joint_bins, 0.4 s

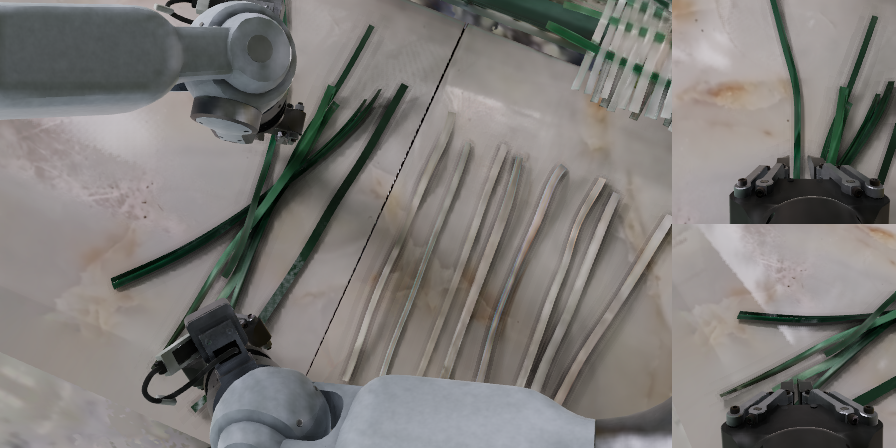R joints -6 76 -82 106 91 -21 50, 281 166 12, 33 44 -84, 80 -60 0, 5. L joints -12 -50 74 -87 -145 19 -60, 504 185 26, 17 3 -98, 20 -98 0, 21. Camera 173 -28 956, 27 11 -96, 37 -93 0

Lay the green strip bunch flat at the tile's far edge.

128 128 128 128 128 128 128 14 130 127 129 130 130 128 130 60
